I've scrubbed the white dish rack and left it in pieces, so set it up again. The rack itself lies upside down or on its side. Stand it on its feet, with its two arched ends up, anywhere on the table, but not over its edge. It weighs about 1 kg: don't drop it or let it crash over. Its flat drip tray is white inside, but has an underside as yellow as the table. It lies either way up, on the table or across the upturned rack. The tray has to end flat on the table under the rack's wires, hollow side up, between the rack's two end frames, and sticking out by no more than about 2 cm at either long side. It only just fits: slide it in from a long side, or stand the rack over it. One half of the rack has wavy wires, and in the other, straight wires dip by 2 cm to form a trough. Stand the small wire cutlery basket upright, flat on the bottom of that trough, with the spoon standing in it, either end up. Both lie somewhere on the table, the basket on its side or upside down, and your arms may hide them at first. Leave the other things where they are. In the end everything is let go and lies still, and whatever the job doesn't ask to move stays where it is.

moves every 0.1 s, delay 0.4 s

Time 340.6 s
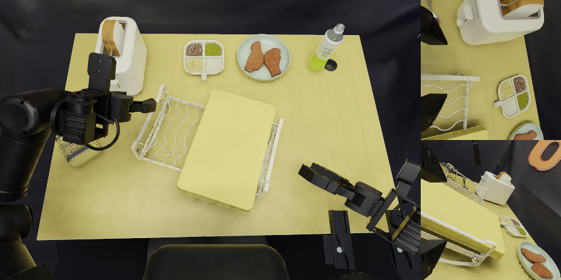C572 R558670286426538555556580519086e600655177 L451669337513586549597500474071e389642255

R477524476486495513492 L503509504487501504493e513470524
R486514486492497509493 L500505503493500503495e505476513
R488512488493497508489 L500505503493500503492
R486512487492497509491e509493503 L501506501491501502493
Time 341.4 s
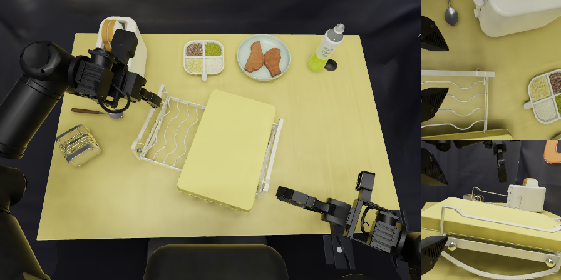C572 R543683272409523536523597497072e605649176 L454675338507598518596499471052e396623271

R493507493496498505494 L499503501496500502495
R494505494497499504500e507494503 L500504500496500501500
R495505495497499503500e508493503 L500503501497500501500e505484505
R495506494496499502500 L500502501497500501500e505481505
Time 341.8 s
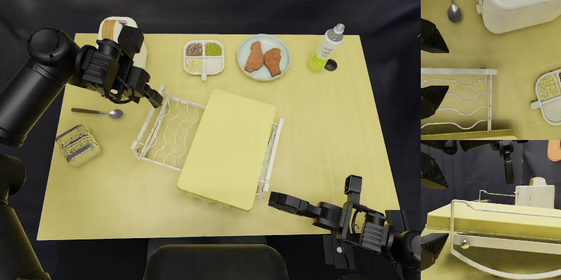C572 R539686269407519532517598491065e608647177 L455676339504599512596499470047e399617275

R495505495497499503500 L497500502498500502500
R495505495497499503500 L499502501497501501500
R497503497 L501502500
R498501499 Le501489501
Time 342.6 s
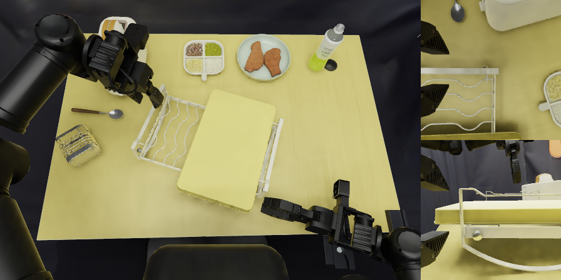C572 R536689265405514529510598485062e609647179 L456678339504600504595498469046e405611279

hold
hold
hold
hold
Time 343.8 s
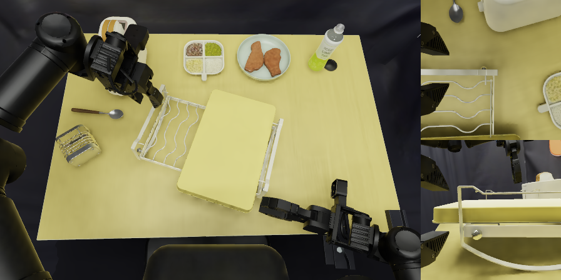C572 R533690266405514529510598484062e610647180 L455682340502600505595500470037e405610279

R491502503 L502510500
R493501503 L502508499
R493501503 L502506500
R492501503 L502506500
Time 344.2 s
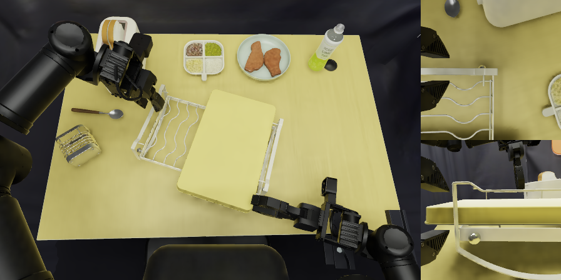C572 R527691268405514528510598485058e608650181 L455688340502600505595500469035e406612279

R492501503 L502506500
R493501503 L502506500
R493501503 L502506500e500496500
R494501503 L502505500e499494500
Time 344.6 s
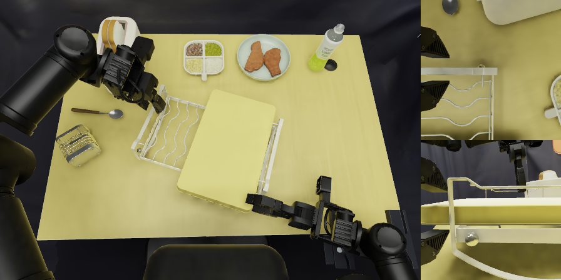C572 R525692268405514528510598485058e607651181 L455690340502600505595500469035e406614279

R497500502500500500460 L499502500500500501465
R499500501500500500460 L500500500500500500465
R500500501500500500460 L501500499500500500475
R500500501500500500469 L501500500500500500491
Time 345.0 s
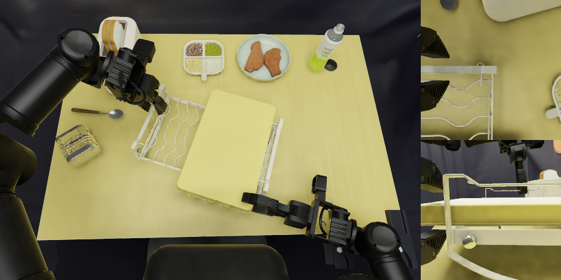C572 R522692269405514528510598485058e606653182 L456693340502600504595499470035e407614279

R501503500500500499470 L501500500500500500491
R501503500500500499470 L500500500500500500491
R501502500500500499470
R501502500
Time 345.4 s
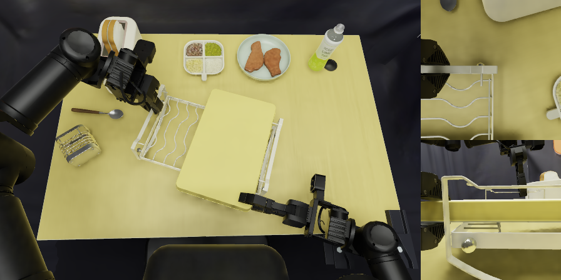C572 R522692270405513528509599485030e606653182 L456693340502600504595499470010e407613279

R501502500
R500502500
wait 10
R499495501501500502490
R497489502503500504490
R493480505506501507490
R490472507507501509490
R491465507507501507473
R494458506508500505474
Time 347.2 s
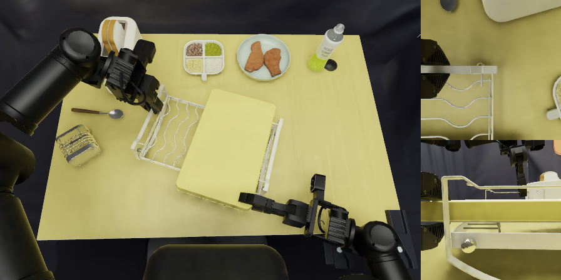C572 R522692270405512528508599487030e605654182 L456693340502600504595499470010e407613279

R498455506508500503474
R500455505508500501490
R500470503505500501490
R499485501
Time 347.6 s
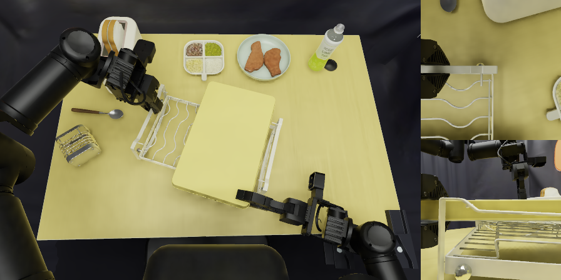C572 R519681272405503530502600496027e604655181 L456693340502600505595500470010e407613279

R499493500
R499492500
R499492500
R499492500
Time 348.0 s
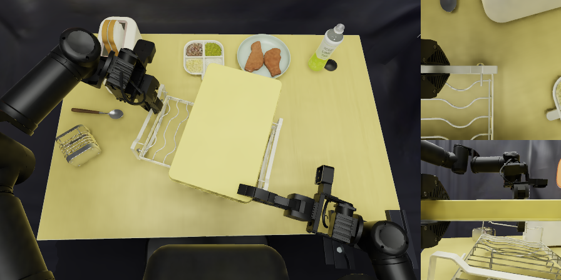C572 R519672273405502530503600502027e605653181 L456693340502600505595500470010e407613279

R499494499
R500496500
R500498500
hold
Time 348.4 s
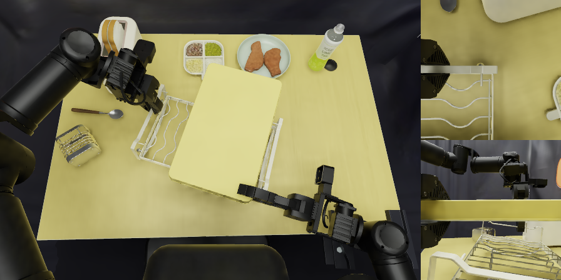C572 R519671273405501530502600502027e605653181 L456693340502600504595500470010e407613279

hold
hold
R512497508507502497490
R524494515514504493490
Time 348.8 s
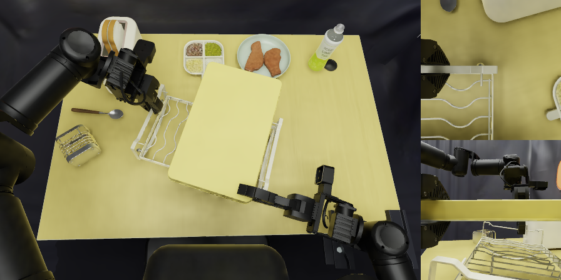C572 R518670273405500530501600502027e605653181 L456693340502600504595500470010e407613279

R530492519517506491490
R530491518517506492490
R530492518516506492490
R530492519516505491490
R530492519517505491490
R530492519517506491490
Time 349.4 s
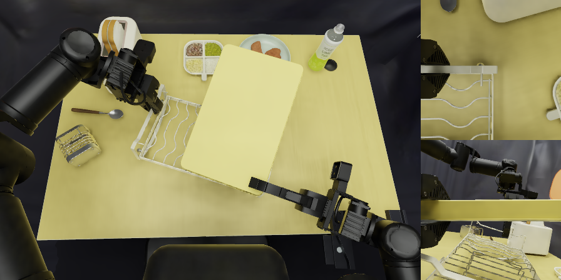C572 R529668280407503537513596523027e603654179 L456693340502600504595500470010e407613279

R530493518516506490490
R531494517515506489490
R531496517515506489490
R531497516514506489490
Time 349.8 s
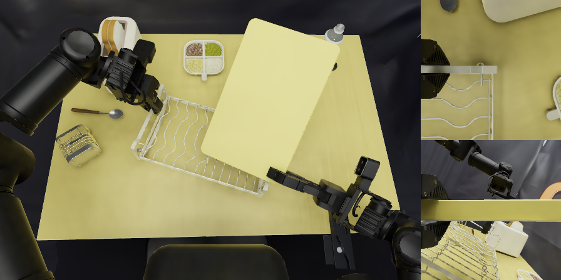C572 R541666287410506544527586544027e601655178 L456693340502600504595500470010e407613279

R531497516514506489490
R531497516514506488490
R532499515513506488490
R532499515513506488490
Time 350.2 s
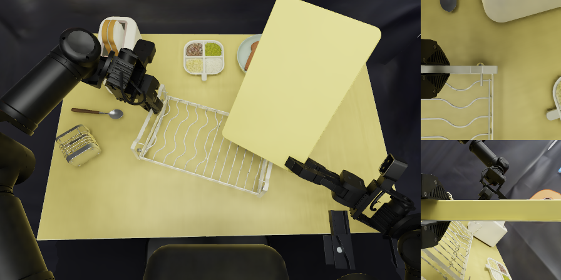C572 R554664294416510553544569558027e600655177 L456693340502600504595500470010e407613279

R533500515513507487490
R532500514513507487490
R532500513512506487490
R532500513511506487490
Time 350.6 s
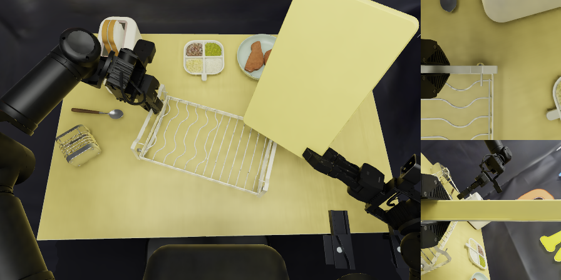C572 R567663300422513561559547565027e599655176 L456693340502600504595500470010e407613279

R532500511511506486490e494507503
R532501510511506486490e493508503
R532502509510507485490
R532503507509507485490
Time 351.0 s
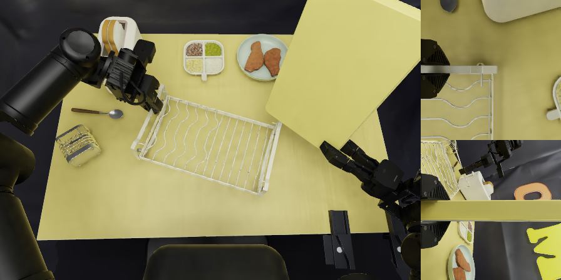C572 R580663305431516570572522566027e598656176 L456693340502600504595500470010e407613279

R532503505508506484490
R532504505508506484490
R531503504508506484490
R531504503507507484490
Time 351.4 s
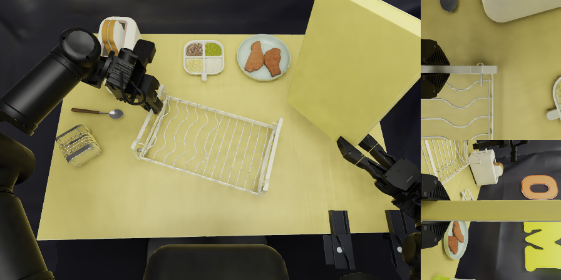C572 R592664309441520578579495561027e596657176 L456693340502600504595500470010e407613279

R532504503507507484490
R531504503507506484490
R531505503506507483490
R530506502506507483490
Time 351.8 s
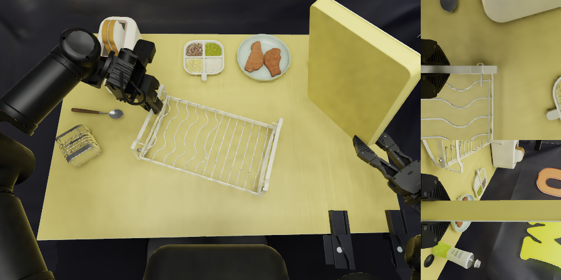C572 R605666310453524585579470553027e595658177 L456693340502600504595500470010e407613279

R529508501506506483490
R529511500505506483490
R527513500504506483490
R526514499504505483490
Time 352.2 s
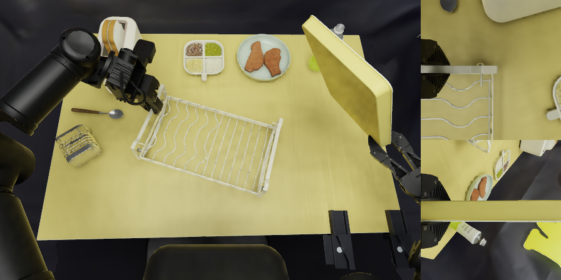C572 R616668311466527590572446543027e595659177 L456693340502600504595500470010e407613279

R524516498503505483490
R524518498502506482490
R522520497501505482490
R521521496500505483490
